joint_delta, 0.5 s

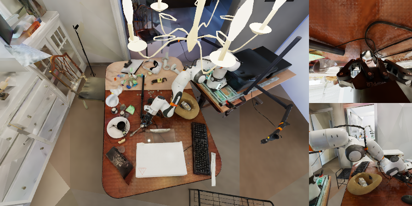R joints -6 84 17 -57 0 181 -26, 869 67 13, 65 17 -74, -26 97 0, 44. Camera 991 578 1195, -24 -49 -84, -90 43 0

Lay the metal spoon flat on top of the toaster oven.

R565446407445559528589460
